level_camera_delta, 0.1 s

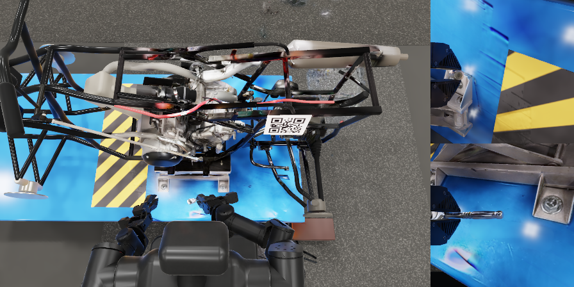R -74 1541 239, -38 88 27, 20 37 -91, 10. L -310 1567 251, 23 76 61, -34 -52 78, 14. Camera 1626, 0 94 33, 100 0 0

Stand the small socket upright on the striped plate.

R500500500500500500490 L484497498506520529486
